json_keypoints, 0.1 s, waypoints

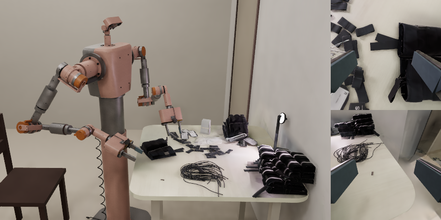R 372 -412 161, 93 0 -36, 0 -100 0, 78. L 425 35 104, 35 -36 -86, -71 -70 1, 78. Camera 990 -1676 917, -32 88 -34, 94 34 0
{"right": {"points": [260.2, -411.8, 204.1, 372.4, -362.9, 161.4, 372.2, -460.9, 161.2]}, "left": {"points": [383.3, 78.6, 207.3, 390.6, 0.8, 103.9, 460.3, 69.6, 103.4]}}

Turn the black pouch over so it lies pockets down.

{"right": {"points": [260.2, -411.8, 204.2, 372.5, -363.0, 161.5, 372.2, -461.0, 161.2]}, "left": {"points": [361.0, 41.9, 212.6, 366.9, -42.7, 114.6, 442.0, 20.1, 113.8]}}
